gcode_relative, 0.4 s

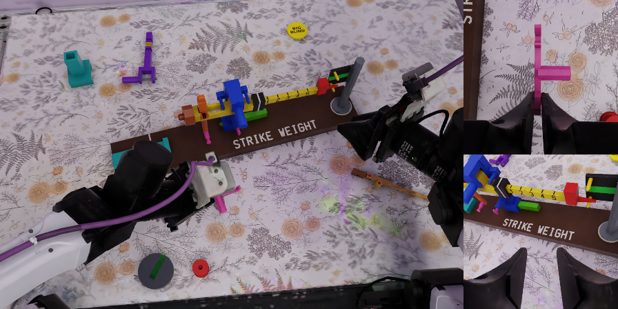R 294 -207 172, 79 57 -22, 51 -81 -27, 34. L 203 57 85, 27 -71 -65, -96 -27 -10, 6. Camera -47 19 813, 42 -2 -91, -7 -100 -1

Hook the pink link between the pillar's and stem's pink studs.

T1 G91 G1 X-51.8 Y84.6 Z54.2 A18.8 B15.9 C5.0 S34.0
T2 G91 G1 X22.6 Y-15.3 Z77.5 A-22.9 B2.0 C11.4 S0.0
